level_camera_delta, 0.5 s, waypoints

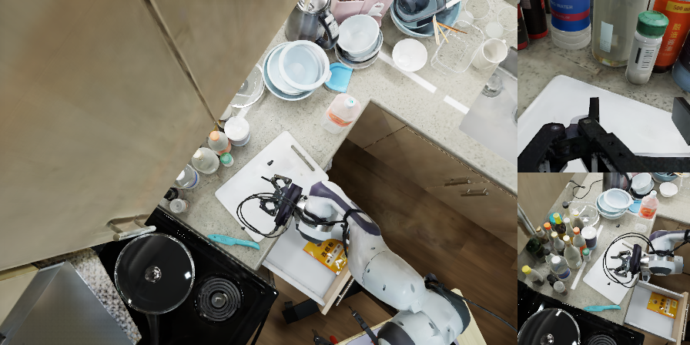R 1 1327 56, -80 45 40, 43 -6 90, 64. Camera 1436, 0 100 8, 100 0 0

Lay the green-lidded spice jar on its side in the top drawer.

R450515554503517521500
